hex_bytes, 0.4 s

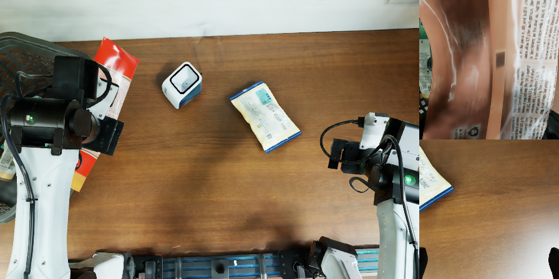R 344 705 246, 10 83 55, 99 -4 -12, 97. L -245 599 254, -22 92 33, 92 31 -23, 83. Camera 919, 0 93 36, 100 0 0

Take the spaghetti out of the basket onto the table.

8008008008008008000007D4AC18A57537B774A8F3
